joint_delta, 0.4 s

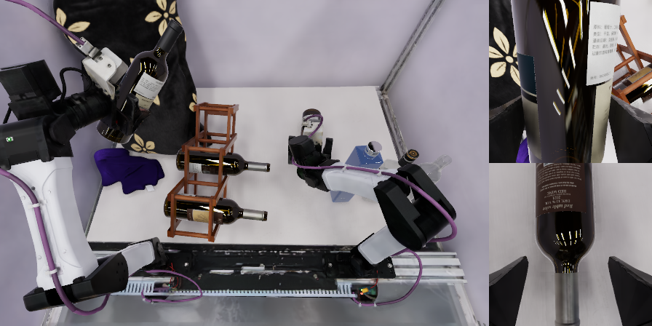R joints 33 92 43 8 42 20, 365 -188 78, 83 -24 -50, -19 -97 15, 83. L joints 14 69 101 -61 41 37, 293 283 426, 80 -48 -36, -58 -77 -27, 75. Camera -112 13 853, 49 3 -87, 1 -100 -3

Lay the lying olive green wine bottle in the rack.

R452596498636450452501 L500500500500500500459
